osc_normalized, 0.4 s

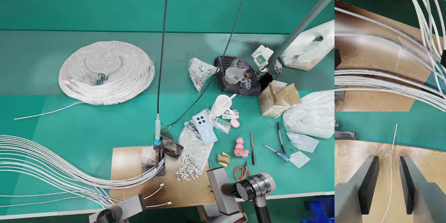R 415 -153 12, 1 0 -100, -98 -18 -1, 16. L 373 208 90, 0 1 -100, -31 95 1, 82. Camera 430 90 773, 44 -8 -89, -6 -100 6

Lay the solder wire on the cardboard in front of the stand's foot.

[0.001, 0.003, 0.011, 0.003, -0.004, -0.003, 0.73, 0.000, 0.000, 0.000, 0.000, 0.000, 0.000, -1.00]
